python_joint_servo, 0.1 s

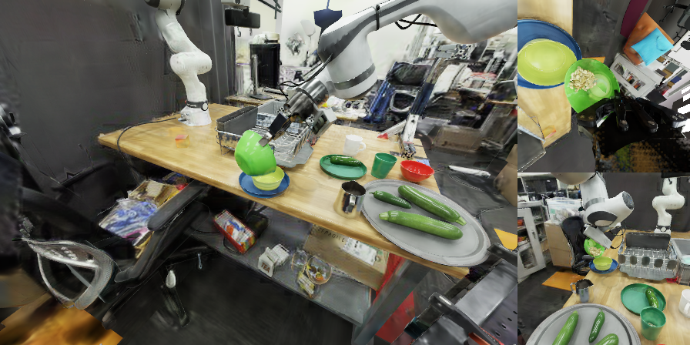R joints -36 56 56 -98 17 137 -53, 652 278 203, -6 81 -58, -65 41 64, 4. Camera 197 529 436, 75 -39 -54, -45 -89 2
arm.servo_j([-0.624, 0.978, 0.971, -1.718, 0.305, 2.387, -0.924])
arm.gripper.move(0.004)

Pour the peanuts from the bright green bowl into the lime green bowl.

arm.servo_j([-0.698, 1.116, 1.012, -1.642, 0.362, 2.280, -1.019])
arm.gripper.move(0.000)
